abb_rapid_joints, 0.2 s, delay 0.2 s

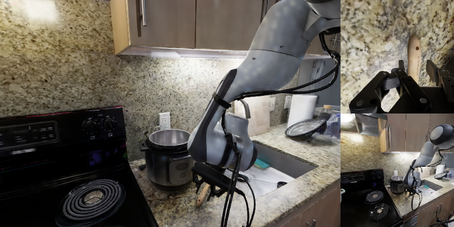R joints -13 35 20 -135 34 184 23, 532 43 28, 23 16 -96, 79 55 28, 45. Camera 98 382 490, 88 -41 -24, -43 -90 -2
MoveAbsJ [-13.4,35.3,20.1,-135.2,34.5,184.3,22.5], vmax, fine, tool0;
g_MoveTo 44.8;

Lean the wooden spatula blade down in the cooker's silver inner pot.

MoveAbsJ [-12.9,37.1,19.7,-133.8,34.2,184.6,22.1], vmax, fine, tool0;
g_MoveTo 35.2;
